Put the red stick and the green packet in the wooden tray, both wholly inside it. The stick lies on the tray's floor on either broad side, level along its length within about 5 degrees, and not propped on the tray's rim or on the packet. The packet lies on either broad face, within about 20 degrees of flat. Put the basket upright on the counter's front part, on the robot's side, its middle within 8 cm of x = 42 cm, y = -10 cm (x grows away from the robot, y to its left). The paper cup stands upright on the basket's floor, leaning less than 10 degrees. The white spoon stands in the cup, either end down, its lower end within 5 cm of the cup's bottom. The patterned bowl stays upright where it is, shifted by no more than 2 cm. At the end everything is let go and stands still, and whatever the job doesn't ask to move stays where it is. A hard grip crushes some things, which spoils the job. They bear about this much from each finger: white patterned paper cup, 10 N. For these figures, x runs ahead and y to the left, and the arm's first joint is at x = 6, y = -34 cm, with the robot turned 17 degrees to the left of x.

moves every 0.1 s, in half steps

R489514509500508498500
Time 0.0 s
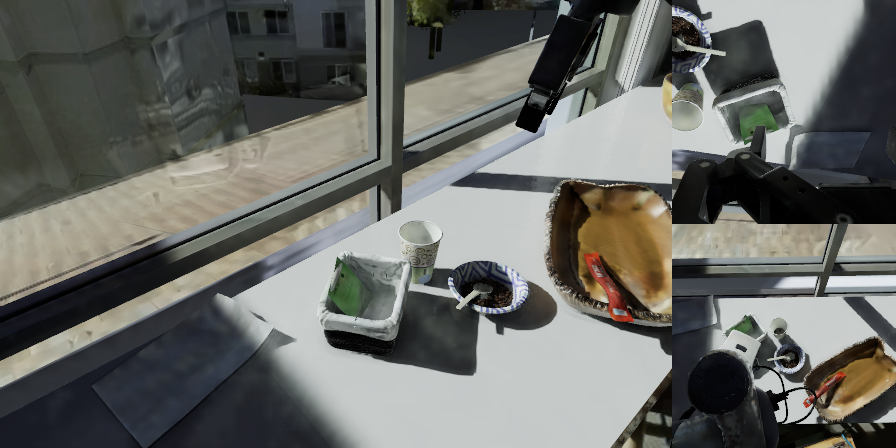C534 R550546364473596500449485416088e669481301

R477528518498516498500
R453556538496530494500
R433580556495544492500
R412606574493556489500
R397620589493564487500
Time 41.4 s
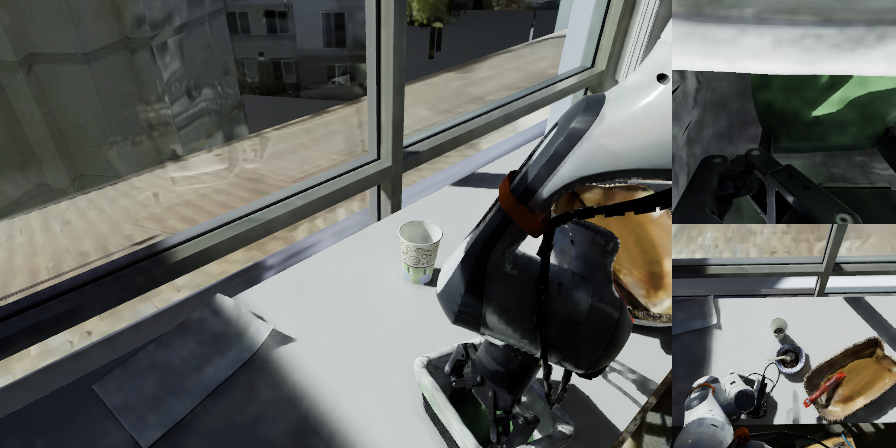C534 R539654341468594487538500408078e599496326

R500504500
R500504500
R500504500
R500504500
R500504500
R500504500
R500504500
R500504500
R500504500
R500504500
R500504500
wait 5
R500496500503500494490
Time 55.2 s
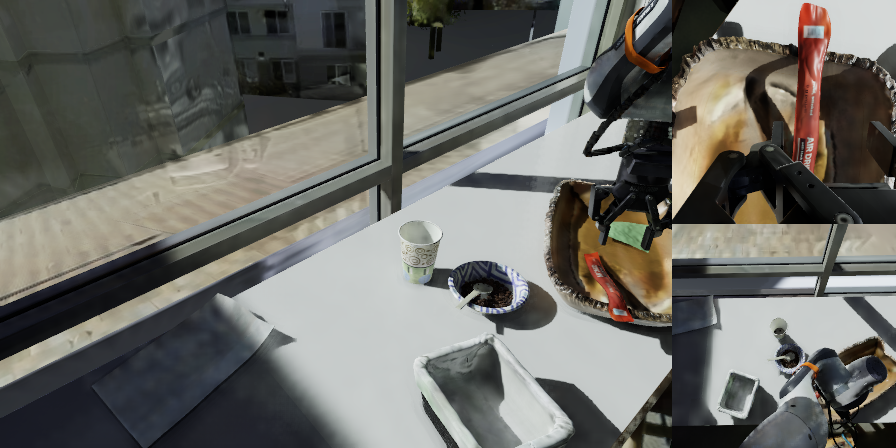C534 R620624407492598480403497524064e607490325

R504476520501508492500
R502476520501506492500
R502476520501506492500
R502478520501504494500
R499482516501502494500
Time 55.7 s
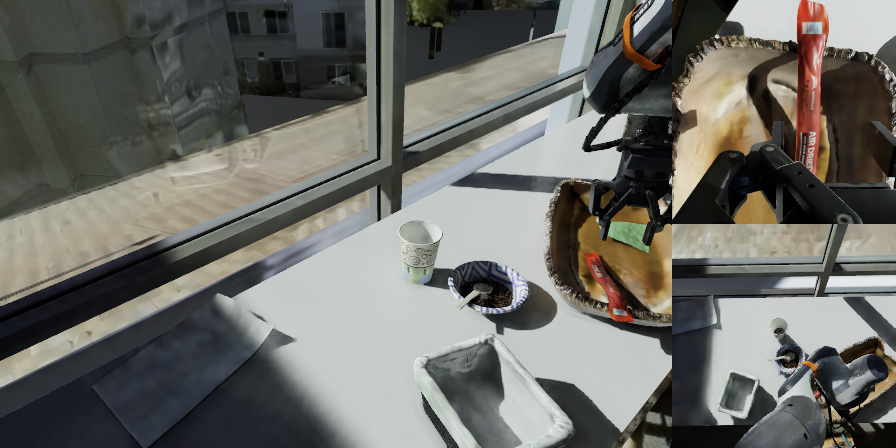C534 R621622409493598480404499527064e606491324

R501490510
R500496504
hold
hold
hold
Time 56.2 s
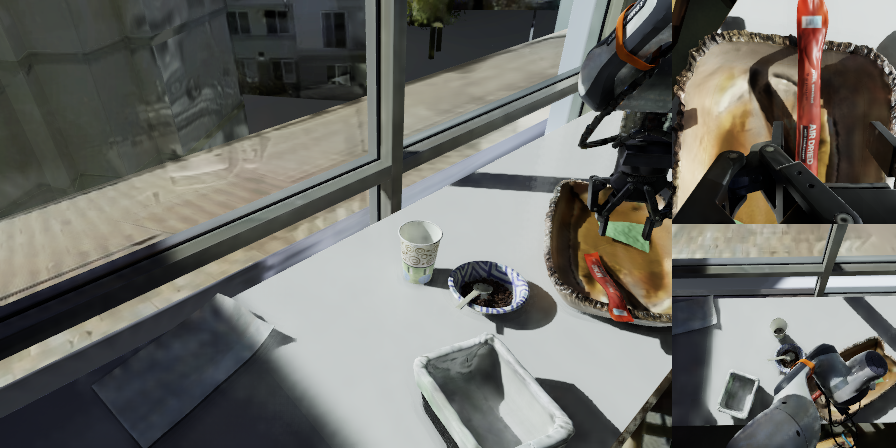C534 R621621410496598481404501527064e603493324

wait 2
R500530498
R500558496
R500594498
R498616502
R499618506504498506500
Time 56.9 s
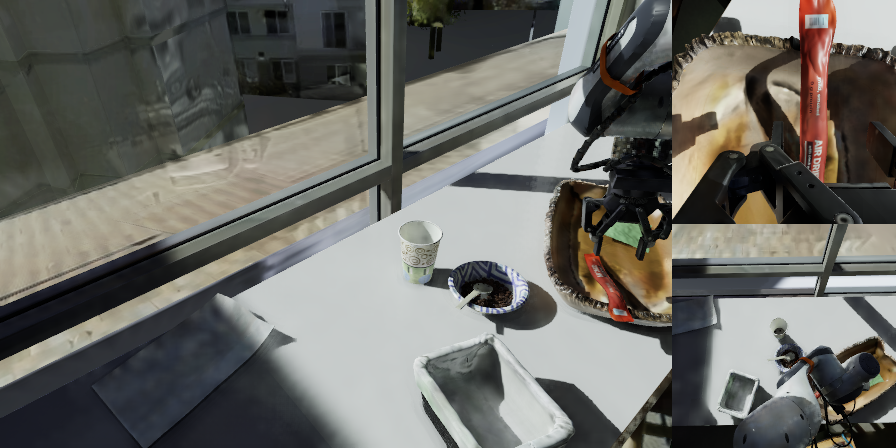C534 R620633408496598478404502528064e602495330

R503614508506498503500
R507600511506496501500
R509592513506496499500e469550557
R511566515506496497460e478540542
R511544515506496499460
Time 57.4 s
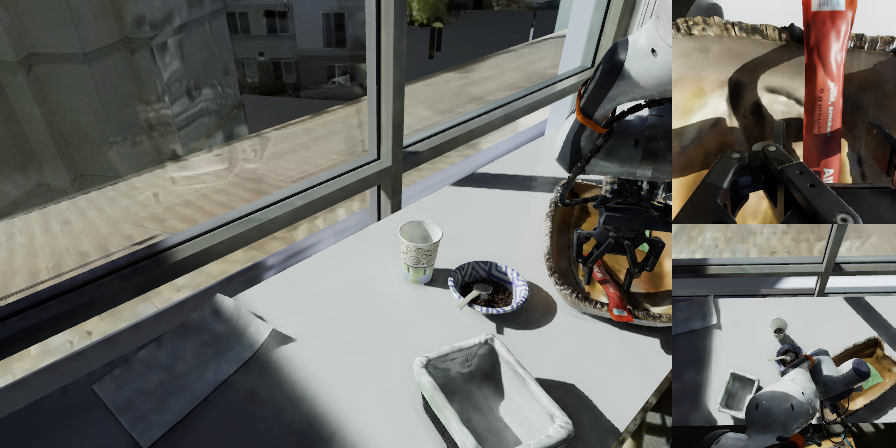C534 R620648407495597478404501528057e598502339

R509524515506496499460
R507514513506498501460
R507512511506498501460
R507512509506498501468
R508512505504498500477
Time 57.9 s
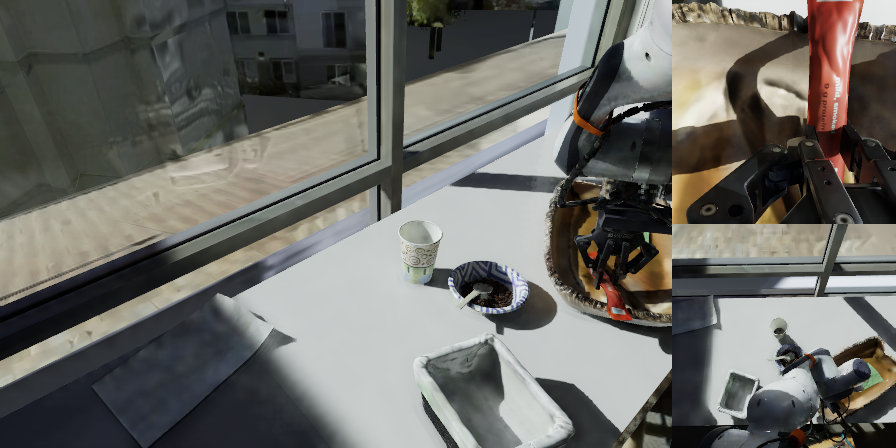C534 R620649409494598479404500528021e598503340

R506512503504498500480
R506486501502498498480
R506460501502498498480
R506436499
R502416496
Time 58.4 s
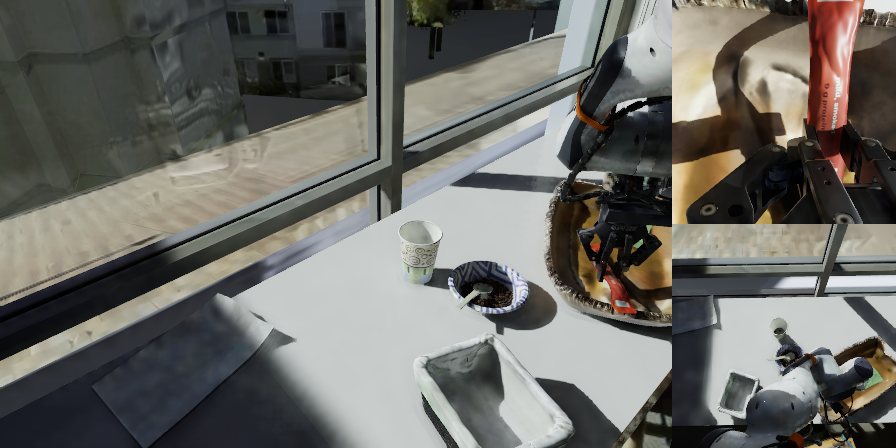C534 R622645412497598482403502525021e598502339

R493432485
R490456475496504504490
R491478469494504504490
R495490470494504503490
R498492474494504503490
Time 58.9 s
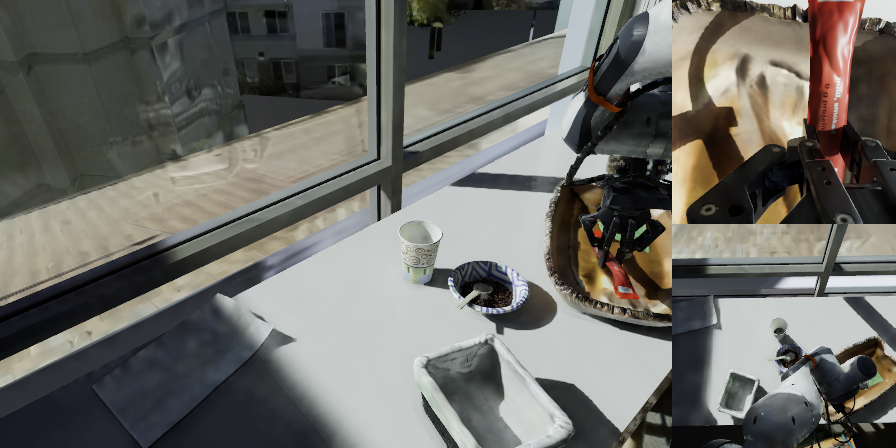C534 R621639412496598483403501525021e601498335

R496492476494504503490
R494492480496504502490
R495492486
R495496492
hold
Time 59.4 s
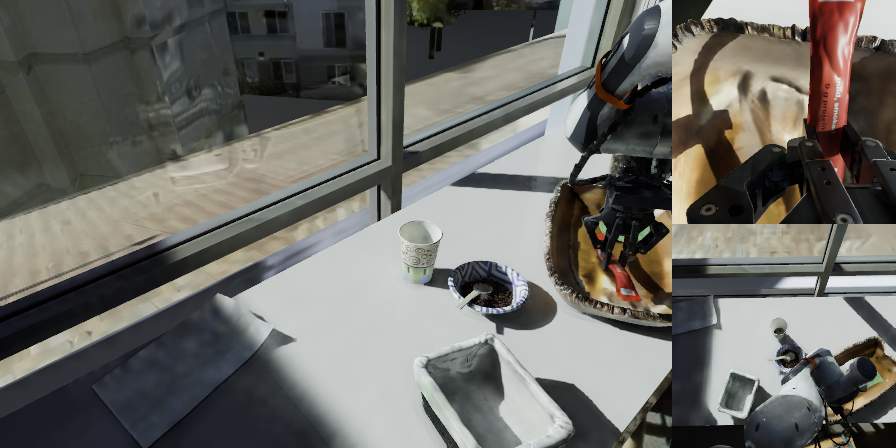C534 R621638409495598481404500527021e603496334

hold
R502500504
R504502506
R504502506
R504502506
R503502506
R503502506
R504502506
R503502506
R503502506
R503502506
R503502506
R503502506
R502502504
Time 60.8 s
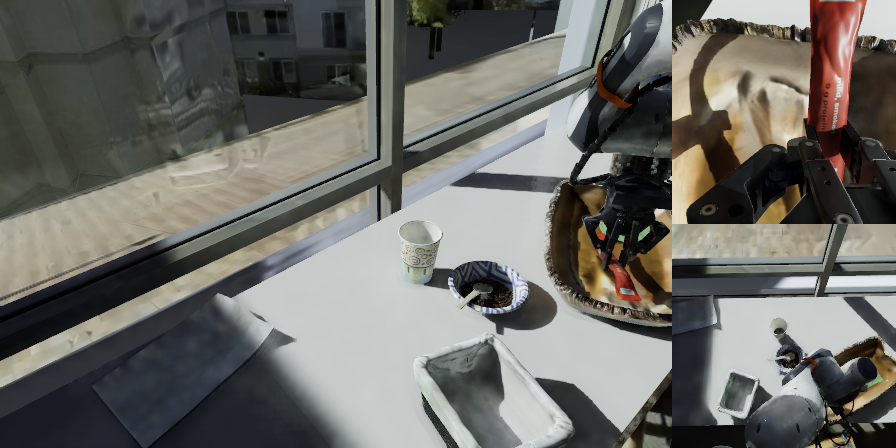C534 R621637409495598481404500527021e603495334

hold
hold
hold
hold
R502500522504502500490
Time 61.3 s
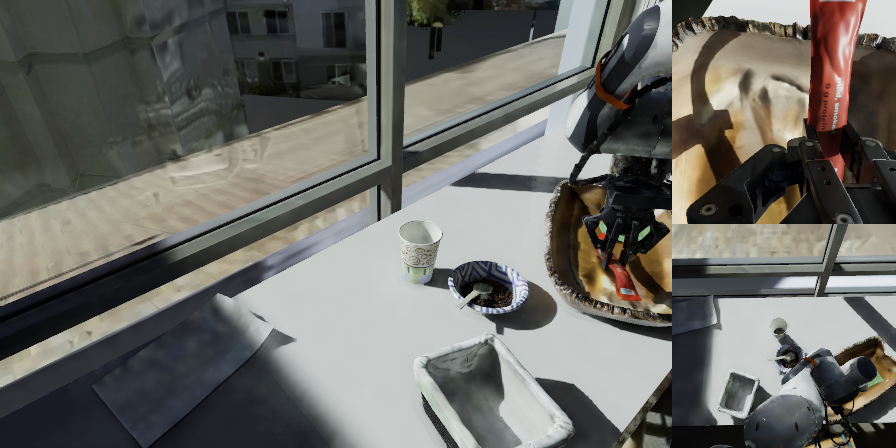C534 R621638409495598481404501527021e603496334

R504500546508504497490
R511498583514510497490
R514498613518514494490
R518502639521518492490
R521508657525520492490
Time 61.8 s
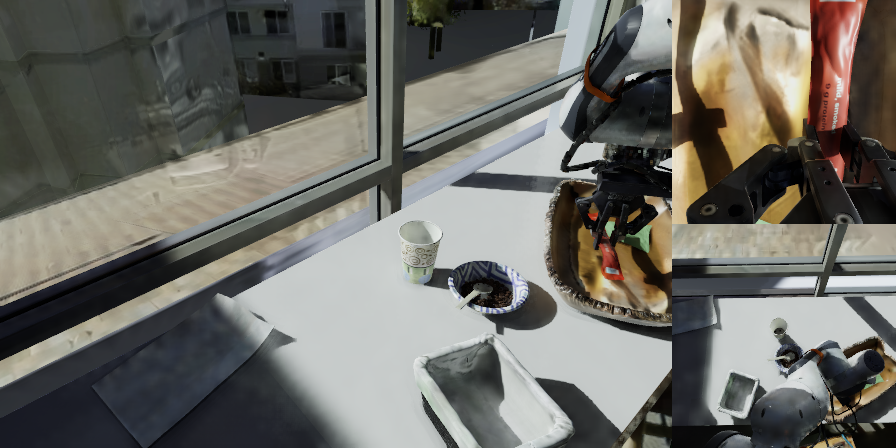C534 R624636426497600491405500533021e601500341

R517536633521516492490e468570571
R513564605515514493490
R507578562509508493490
R503580534506506496490
R499568516
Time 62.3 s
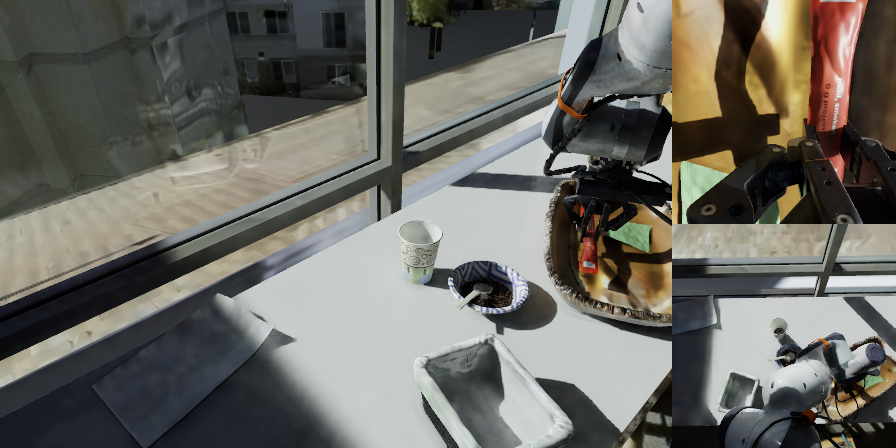C534 R626647441500600499408500539021e597511351

R497552510
R497530510502498500514
R497512510502498502514
R497502510502498504514
R497498508502498504507
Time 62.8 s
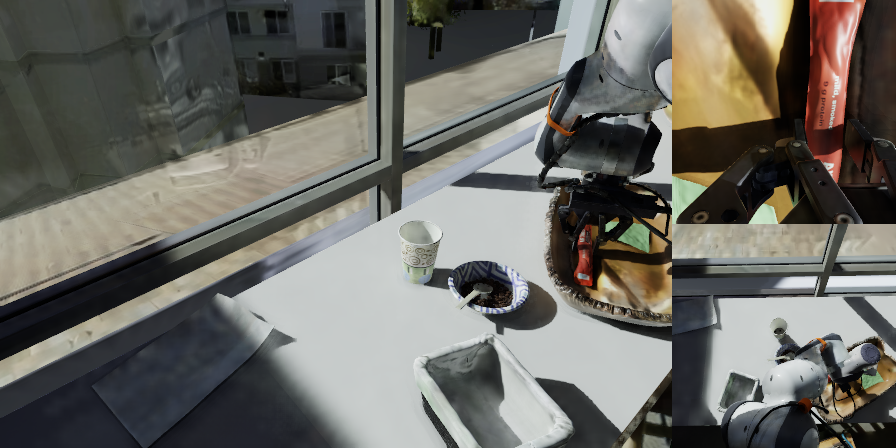C534 R626652442502600499408502540035e595516354

R497498506
R496498504
R496498502
hold
hold
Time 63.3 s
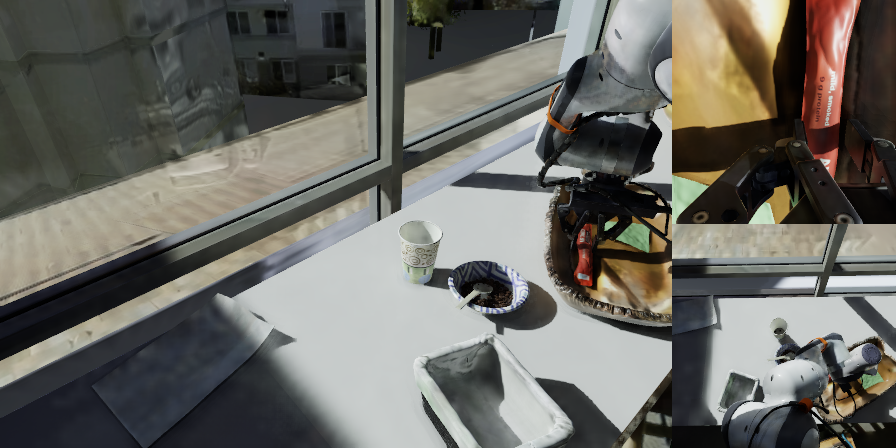C534 R626652443501600500408501540035e595516354

hold
hold
hold
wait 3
R500472498500500500540
R500446498500500500540
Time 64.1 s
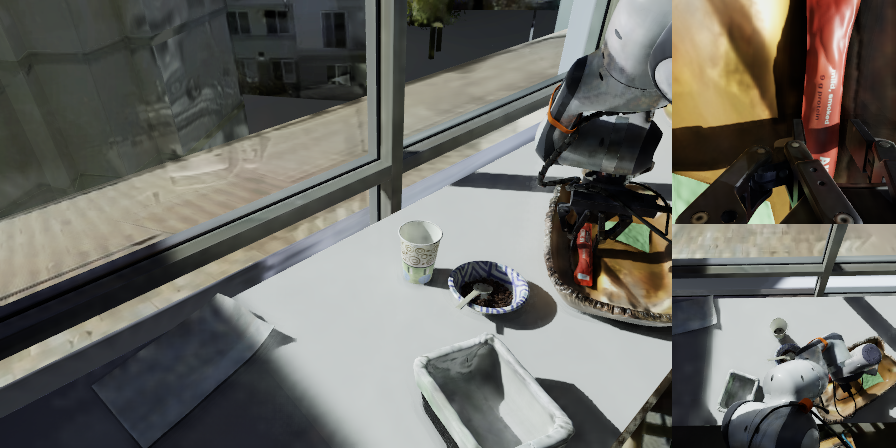C534 R626651443501600501408500539041e595515353

R498398496498498500540
R491358489496498500540
R473330470492486499532
R458320451486476495524e562384404
R440346431477460492515e560398409
